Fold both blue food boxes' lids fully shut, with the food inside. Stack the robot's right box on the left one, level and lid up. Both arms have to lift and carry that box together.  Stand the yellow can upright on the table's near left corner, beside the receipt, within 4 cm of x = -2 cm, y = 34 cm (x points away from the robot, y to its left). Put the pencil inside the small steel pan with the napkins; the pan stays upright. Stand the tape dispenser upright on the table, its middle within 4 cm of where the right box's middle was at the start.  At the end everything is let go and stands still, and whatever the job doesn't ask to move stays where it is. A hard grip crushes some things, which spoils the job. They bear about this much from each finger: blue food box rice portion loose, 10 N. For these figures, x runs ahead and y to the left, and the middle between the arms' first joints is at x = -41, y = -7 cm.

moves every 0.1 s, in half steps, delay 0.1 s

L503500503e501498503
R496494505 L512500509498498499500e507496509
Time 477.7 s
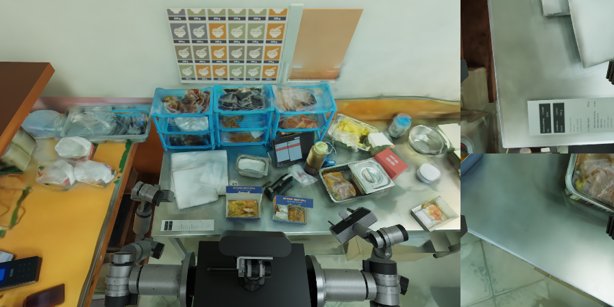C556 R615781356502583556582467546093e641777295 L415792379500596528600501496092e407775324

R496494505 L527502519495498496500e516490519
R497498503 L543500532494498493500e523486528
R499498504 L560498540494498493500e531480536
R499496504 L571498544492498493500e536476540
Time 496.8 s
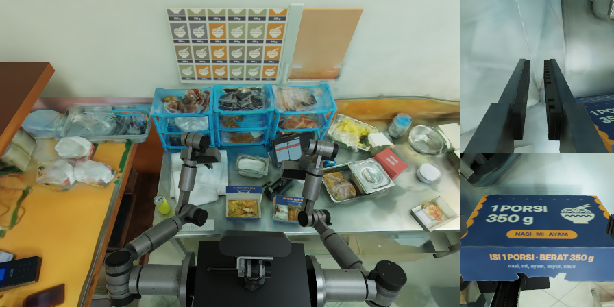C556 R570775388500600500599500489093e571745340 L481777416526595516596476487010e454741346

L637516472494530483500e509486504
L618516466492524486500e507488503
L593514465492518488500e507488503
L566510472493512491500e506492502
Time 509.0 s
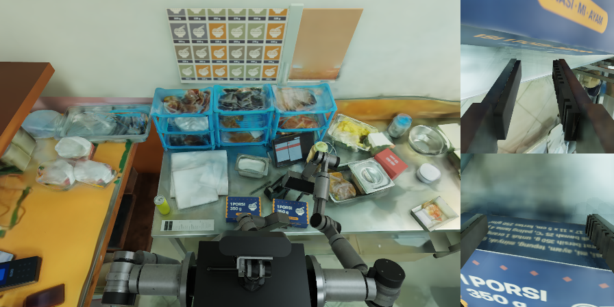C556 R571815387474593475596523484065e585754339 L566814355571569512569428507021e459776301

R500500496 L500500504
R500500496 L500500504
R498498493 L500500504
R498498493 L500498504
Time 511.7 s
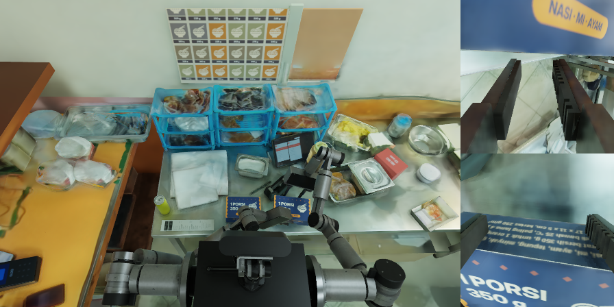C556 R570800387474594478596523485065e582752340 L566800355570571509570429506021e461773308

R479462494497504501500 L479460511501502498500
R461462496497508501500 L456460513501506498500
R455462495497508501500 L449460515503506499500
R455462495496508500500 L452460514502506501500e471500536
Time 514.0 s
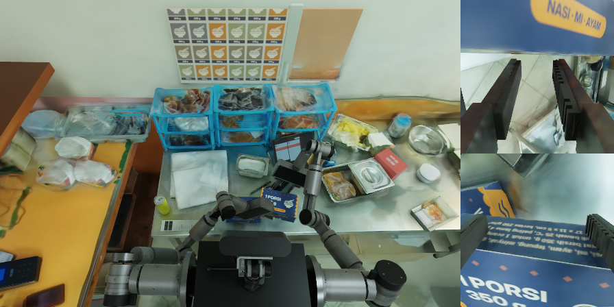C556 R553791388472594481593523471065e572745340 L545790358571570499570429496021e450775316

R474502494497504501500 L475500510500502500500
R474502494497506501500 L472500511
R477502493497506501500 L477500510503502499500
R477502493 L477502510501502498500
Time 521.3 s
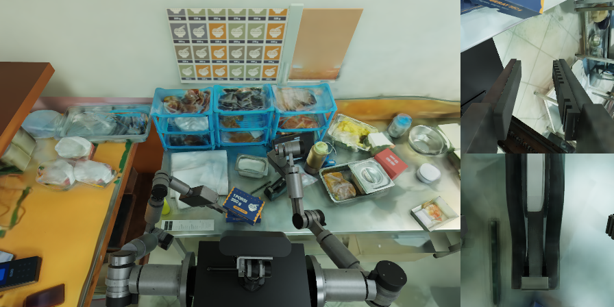C556 R562794409519597513557499418092e565744337 L490768356571569484566428479021e416770333

R500528500
R498528499
R498528499
R500528500
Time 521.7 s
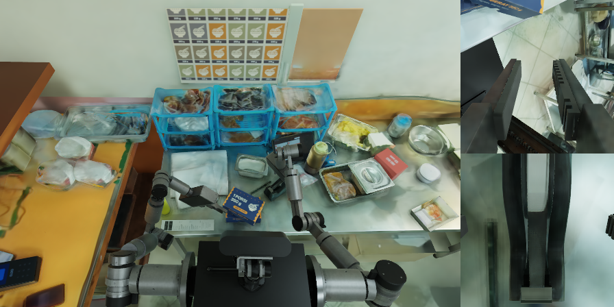C556 R561799409519597513557499418092e565746336 L490768356571569484566428479021e416770333

R500528500
R499526497
R499516497
R500514500
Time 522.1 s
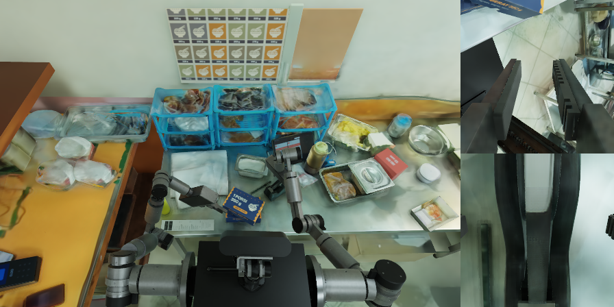C556 R561804408519597513557499418092e566748335 L490768356571569484566428479021e416770333

R499518502
R500520500
R500518500
R500516500
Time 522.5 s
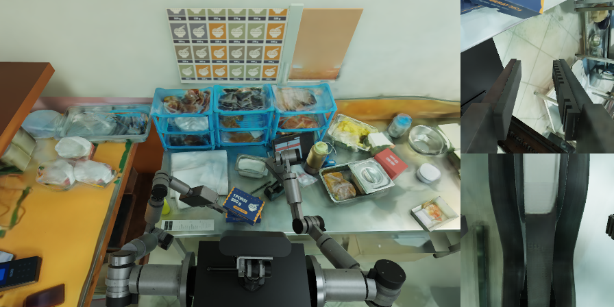C556 R561807409519597513557499418092e566749334 L490768356571569484566428479021e416770333

R500514500
R500514500
R500512500
R500510500
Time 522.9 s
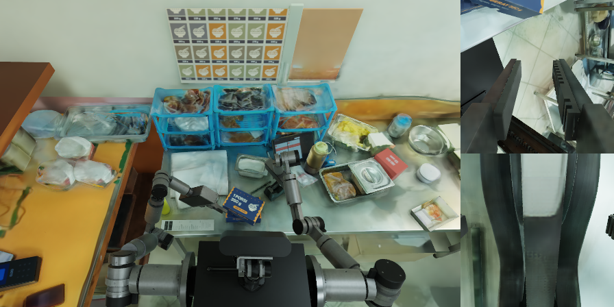C556 R561810409519597513557499418092e566750334 L490768356571569484566428479021e416770333

R500508500
R498508499
R498508499
R500508500
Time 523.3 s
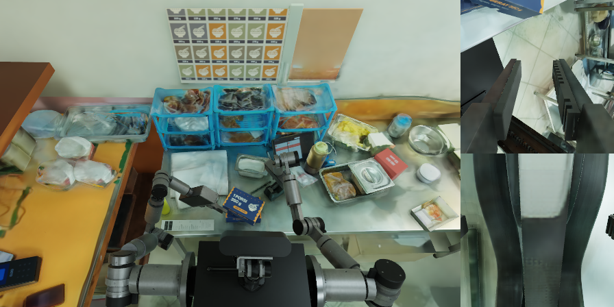C556 R561812409519597513557499418092e566750334 L490768356571569484566428479021e416770333

R500506500
R500506500
R500506500
R500506500
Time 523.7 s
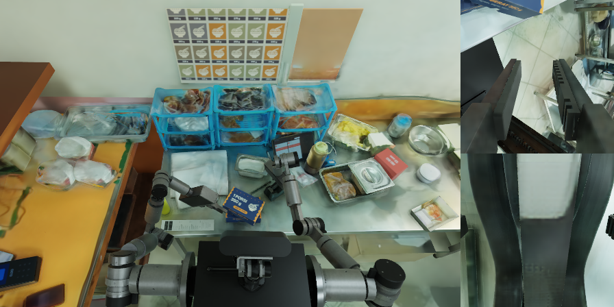C556 R561813409519597513557499418092e566750333 L490768356571569484566428479021e416770333

R500504500
R500504500
R500504500
R500506500
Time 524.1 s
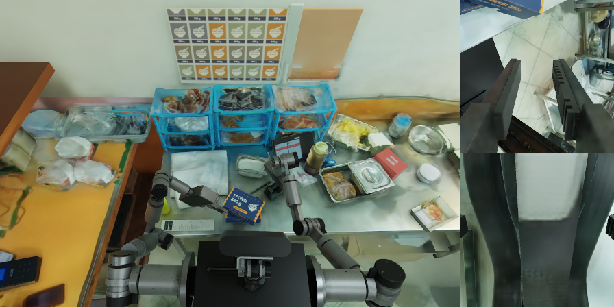C556 R561814409519597513557499418092e566751333 L490768356571569484566428479021e416770333

R500506500
R500504500
R500504500
R500504500
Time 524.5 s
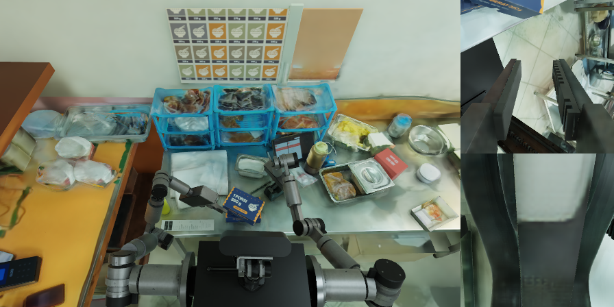C556 R560815409519597513557499418092e567751333 L490768356571569484566428479021e416770333

hold
hold
hold
hold
R500500500500502500460
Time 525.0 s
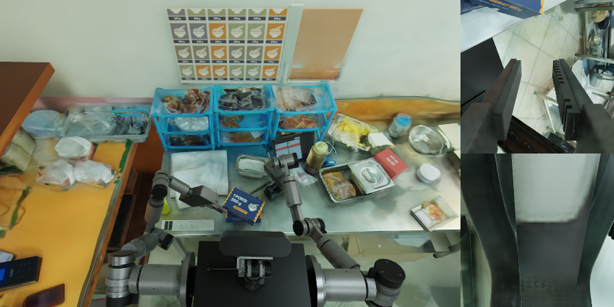C556 R560815408520597513557499418087e567751333 L490768356571569484566428479021e416770333

R500502500500502500460
R500500500500500500460
R502500501500500500460
R500500500500500500460
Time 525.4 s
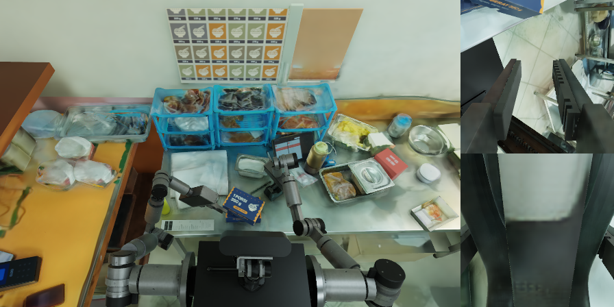C556 R561816408520597512557499418061e567751333 L490768356571569484566428479021e416770333

R500500500500500500460
R500500500500500500460
R500492500
R500484500
R504478484
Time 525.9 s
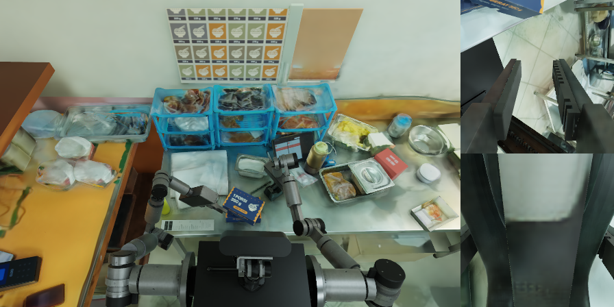C556 R561815407519597512557499418061e566753331 L490768356571569484566428479021e416770333

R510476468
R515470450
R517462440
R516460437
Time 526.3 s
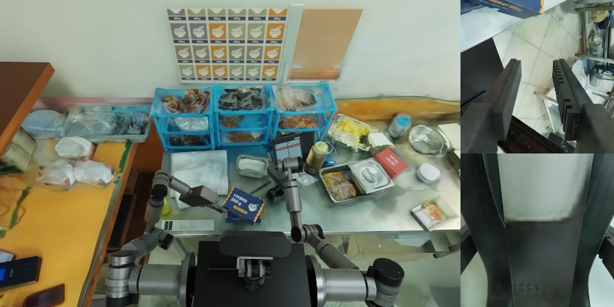C556 R563809398519598512557499418062e564756327 L490768356571569484566428479021e416770333

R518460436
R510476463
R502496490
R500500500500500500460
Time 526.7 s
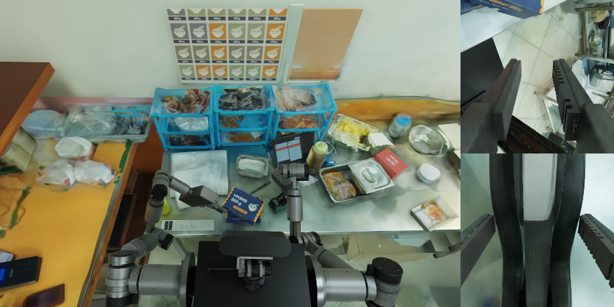C556 R566803391520597512556499417042e562760322 L490768356571569484566428479021e416770333

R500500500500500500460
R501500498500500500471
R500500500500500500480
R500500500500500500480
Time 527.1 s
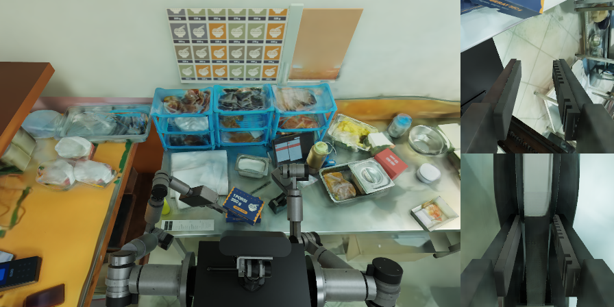C556 R566803391520597512556499417021e562760322 L490768356571569484566428479021e416770333

R500500500500500500480
hold
R500500500500500500540
R500500500500500500540
R500500500500500500540
R500500500500500500540
R500500500500500500539
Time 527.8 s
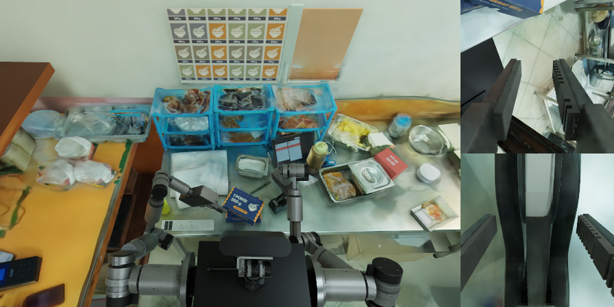C556 R566803391520597512556499417066e562760322 L490768356571569484566428479021e416770333

R500500500500500500526
R500500500500500500512
hold
hold
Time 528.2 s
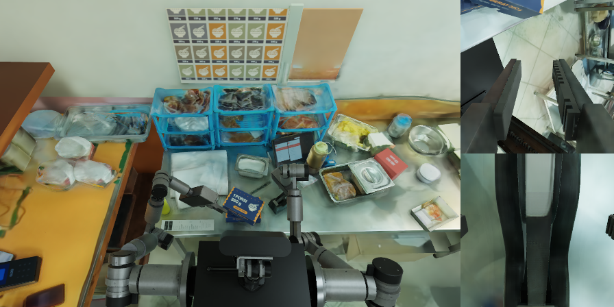C556 R566803391520597512556499417092e562760321 L490768356571569484566428479021e416770333

hold
R497508497
R493518495
R495512496
R499512497
R500518500
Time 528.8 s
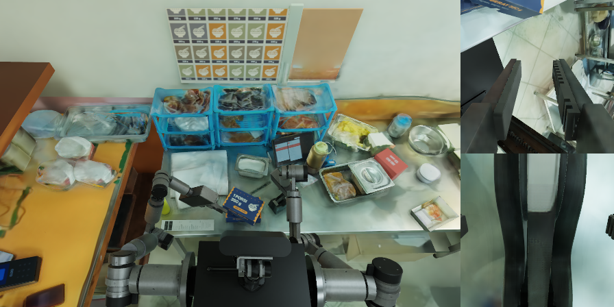C556 R565805391520597513557499418092e562761320 L490768356571569484566428479021e416770333

R500518500e513512499
R500516500e515512501
R503514499
R501514498
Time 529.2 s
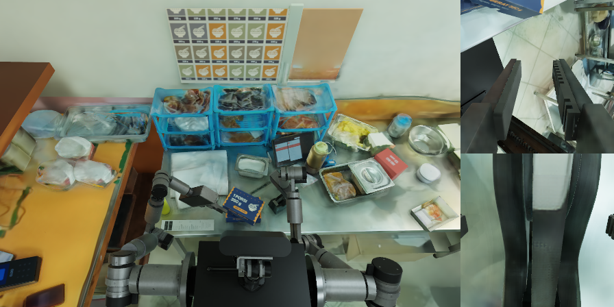C556 R565809390519597513557499418092e564762320 L490768356571569484566428479021e416770333

R500512500
R500510500
R500510500
R500510500
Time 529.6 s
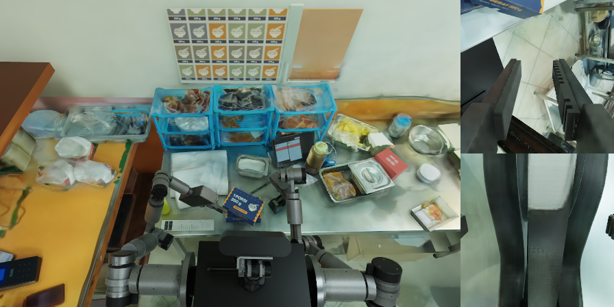C556 R565811391519597513557499418092e564763319 L490768356571569484566428479021e416770333

R500508500
R500506500
R502506501e512506502
R502506501e512506502
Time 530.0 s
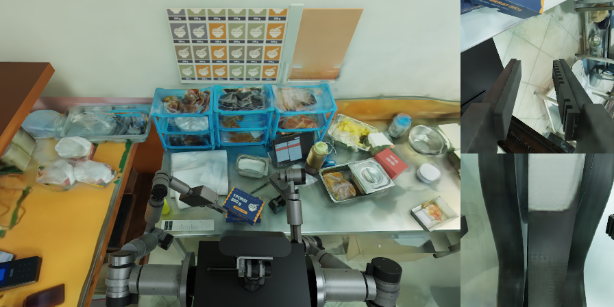C556 R565812391519597513557500418092e565764319 L490768356571569484566428479021e416770333

R503506499
R500504500
R500506500
R500506500
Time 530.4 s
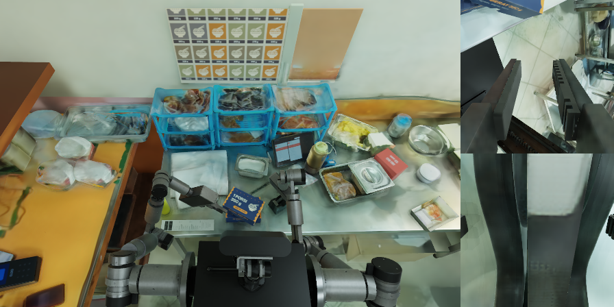C556 R565813391519597513557499418092e566764319 L490768356571569484566428479021e416770333

R500504500
R501504498
R501506498
R500506500
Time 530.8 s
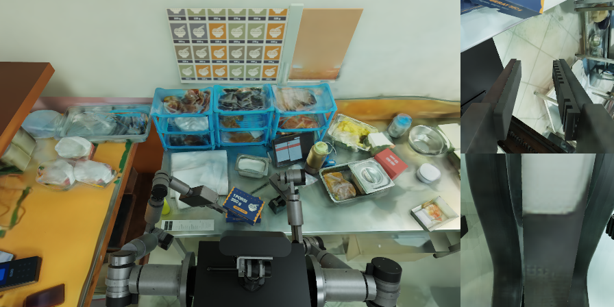C556 R565815390519597513557499418092e566765319 L490768356571569484566428479021e416770333

R500504500
R500504500
hold
hold
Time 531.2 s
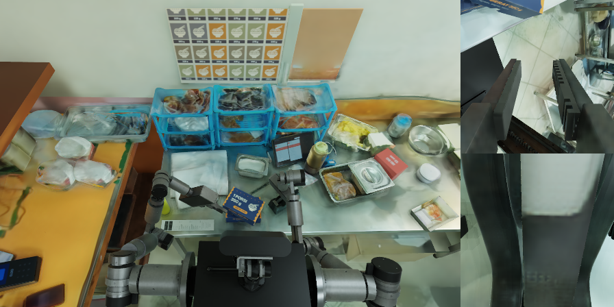C556 R565815391519597513557499418092e566765318 L490768356571569484566428479021e416770333

hold
hold
R500500500500502500460
R500500500500500500460
R500500500500500500460
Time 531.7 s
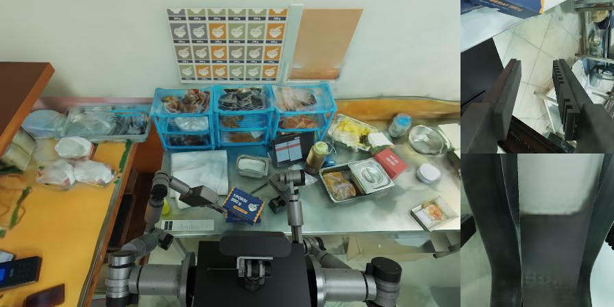C556 R565815390520597512556499417065e566765318 L490768356571569484566428479021e416770333

R500500500500500500460
R499500502500500500460
R499500502500500500460
R499500502500500500460
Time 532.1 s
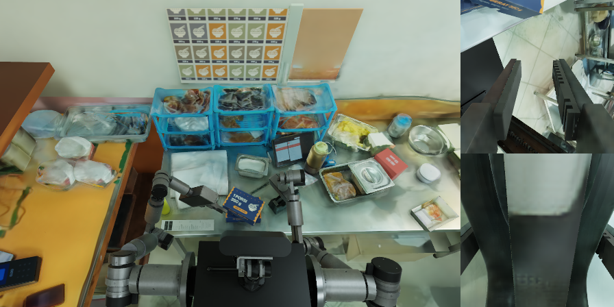C556 R565815390520597512556499417061e566765318 L490768356571569484566428479021e416770333

R499492502
R499484502
R504476489
R509472476
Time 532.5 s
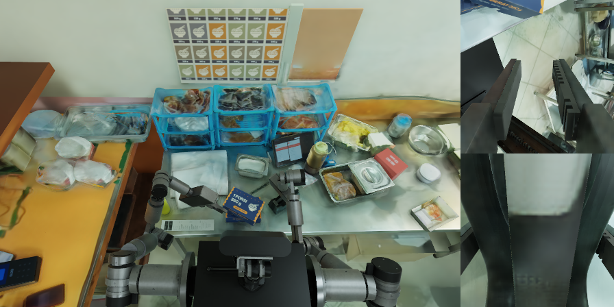C556 R565814389519597512556499417061e566765318 L490768356571569484566428479021e416770333

R514468463
R515466454
R508480473
R502496494
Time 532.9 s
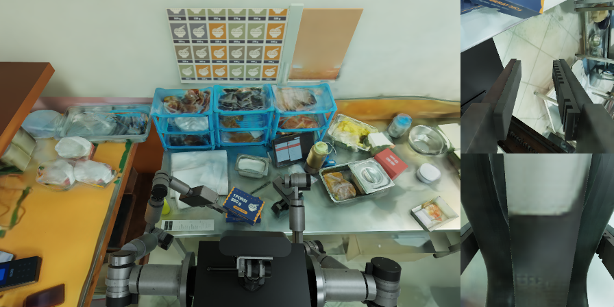C556 R568808381519598510556498417061e565767315 L490768356571569484566428479021e416770333

hold
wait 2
R503500493
R506504483
R506506479
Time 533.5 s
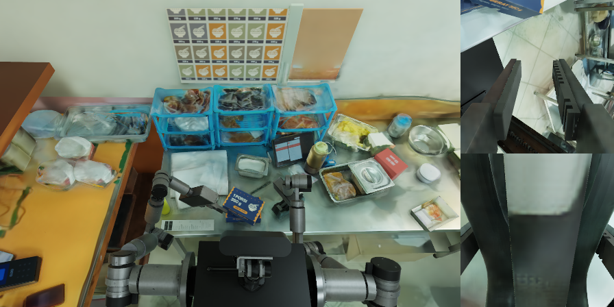C556 R568808379519598511556498417061e565768313 L490768356571569484566428479021e416770333

R508508479
R507508481
R507506481
R505508481
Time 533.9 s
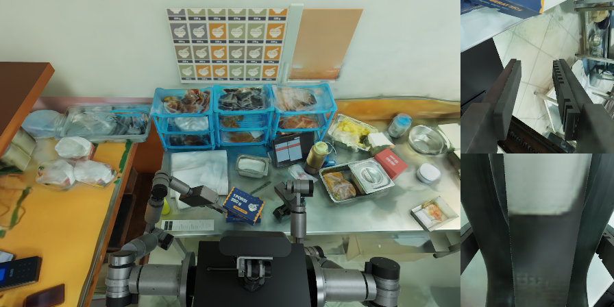C556 R570810375519598511556498417061e566770309 L490768356571569484566428479021e416770333

R505512481
R504516489
R502520494
R501518498
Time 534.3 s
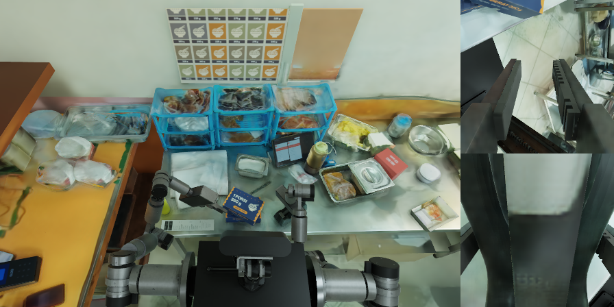C556 R571813373519598511557498418061e566772306 L490768356571569484566428479021e416770333

R500514500
R500510500
R500510500
R500508500
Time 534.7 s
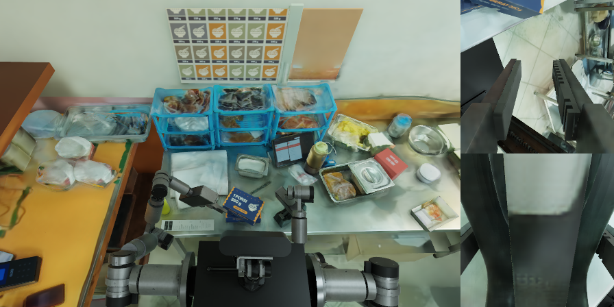C556 R570815373519598511556498417061e567773305 L490768356571569484566428479021e416770333

R500506500
R500504500503500499524
R502502501503500499524
R500500500500500500519
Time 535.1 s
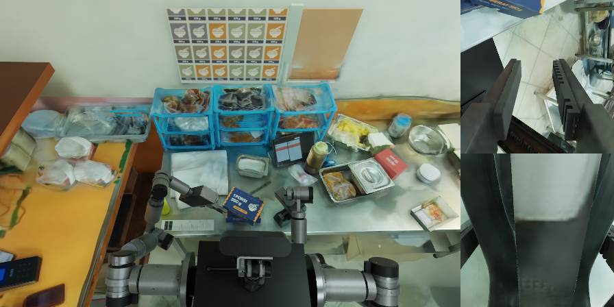C556 R570815373520597513556499417078e566773304 L490768356571569484566428479021e416770333

R500500500498500499506
hold
hold
hold
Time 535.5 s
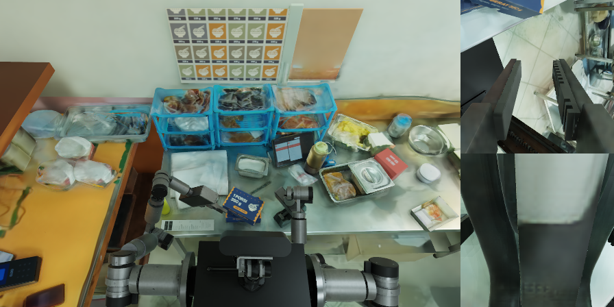C556 R570816373520597512557499418084e566773305 L490768356571569484566428479021e416770333

R500486500
R500472500
R500446500
R500428500
R499422502
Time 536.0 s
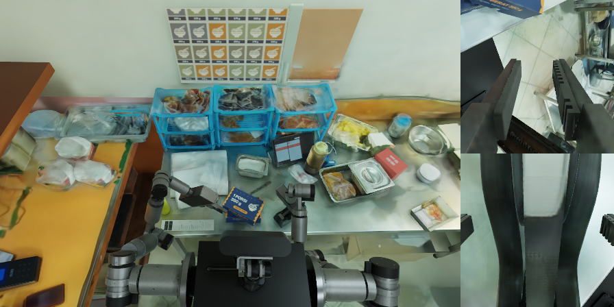C556 R571803373520597512556499417084e566769311 L490768356571569484566428479021e416770333

R499426502
R499426502502500501460e504474546
R499426502502500501460e503470548
R499458502500500500460
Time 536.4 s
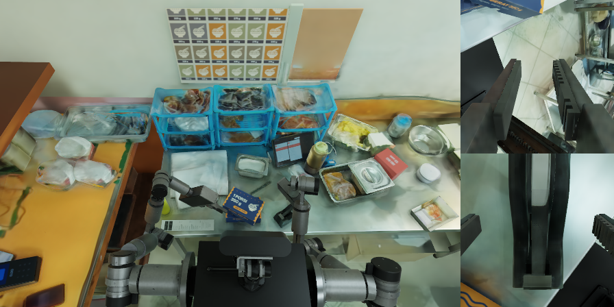C556 R570788374520597513557500418054e565765318 L490768356571569484566428479021e416770333

R499488502500500500465
R500500500500500500478
R500500500500500500491
hold
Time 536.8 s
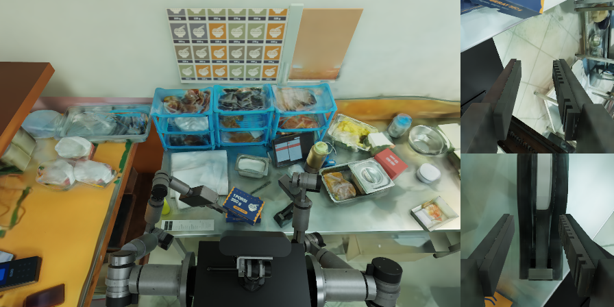C556 R570787374520597514556500417028e565763320 L490768356571569484566428479021e416770333

hold
hold
Re499500502
R499502504498494499500e501498503
R499502508498488499500e501498503
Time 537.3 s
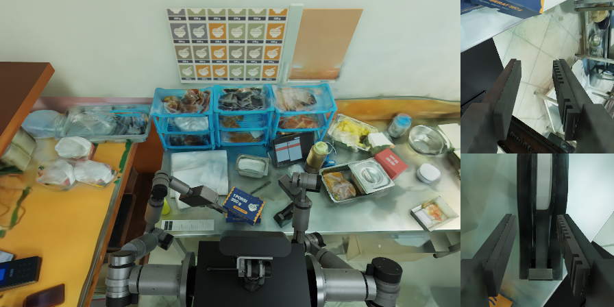C556 R570788374520597513559499419027e565763320 L490768356571569484566428479021e416770333

R498502510496484499500e500498504
R496504511496478499500e502498505
R494506515496474499500e502498505
R493508519495470496500e502496507
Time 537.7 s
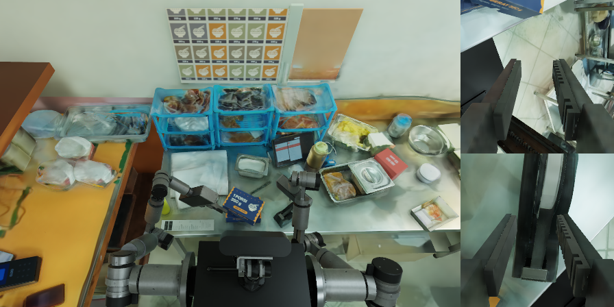C556 R569789376519597512570496429027e565763321 L490768356571569484566428479021e416770333

R491508522493464495500e502494507
R491508522493460497500e503494510
R489510524494458498500e503496508
R488512525493454497500e503496508
